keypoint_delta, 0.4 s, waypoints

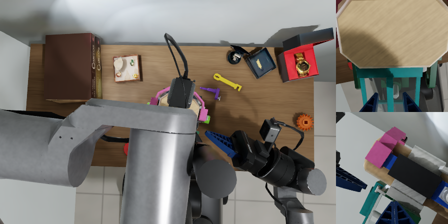R 83 580 -21, -86 -26 45, 3 84 55, 0. L -13 511 -23, 1 100 8, 98 1 -22, 24. Camera 858, -4 100 6, 100 4 0

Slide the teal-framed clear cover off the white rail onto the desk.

R493498503499499500499499500 L502509502502501499493500501
